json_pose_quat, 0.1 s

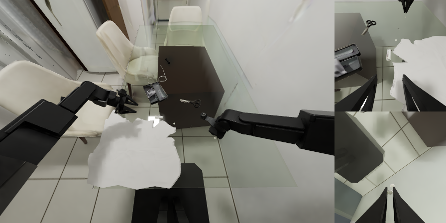R 411 -229 52, -1 -2 -100, 76 -65 0, 9. L 527 203 122, -3 -84 -54, -100 4 0, 44. Base. Camera 220 25 609, 51 0 -86, 1 -100 0
{"right": {"position": [0.411, -0.229, 0.052], "rotation": [0.007, 0.907, 0.421, -0.010], "gripper": 0.009}, "left": {"position": [0.527, 0.203, 0.122], "rotation": [0.345, 0.610, -0.632, 0.331], "gripper": 0.044}, "base": [0.000, 0.000, 0.000]}

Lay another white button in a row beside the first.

{"right": {"position": [0.420, -0.194, 0.056], "rotation": [-0.001, 0.882, 0.471, -0.009], "gripper": 0.005}, "left": {"position": [0.527, 0.203, 0.123]}, "base": [0.000, 0.000, -0.001]}
